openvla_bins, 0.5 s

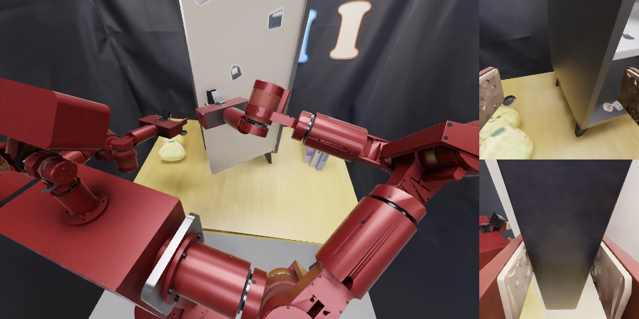R -88 -175 632, -42 -40 82, 89 -34 30, 30. L -273 -175 841, 34 -44 83, 93 28 -23, 74. Base. Head 0 46. Camera 903, 1 -65 -76

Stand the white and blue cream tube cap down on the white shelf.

99 79 170 127 164 170 0 128 128 128 128 128 128 255 128 128 129 128 128
